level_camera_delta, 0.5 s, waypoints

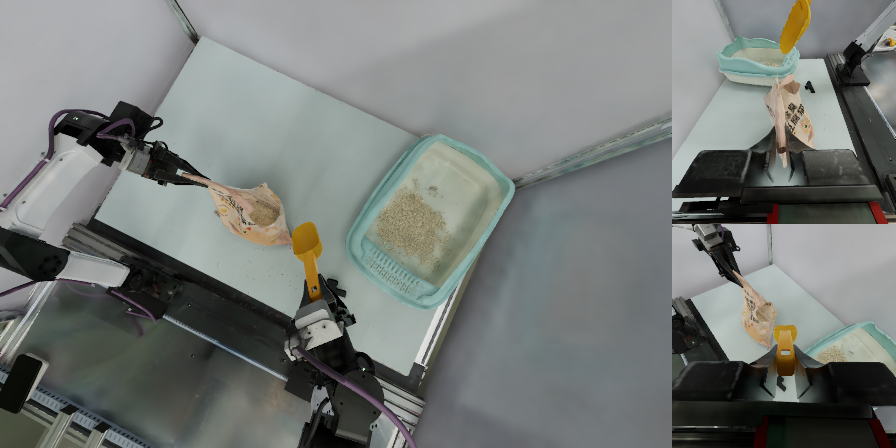R -35 510 -46, -36 28 89, 91 -10 40, 21. L -309 651 176, 93 12 -35, -36 7 -93, 11. Camera 907, 1 99 11, 100 -1 0

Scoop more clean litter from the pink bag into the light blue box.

R437529485527482499479 L486489471528501492489
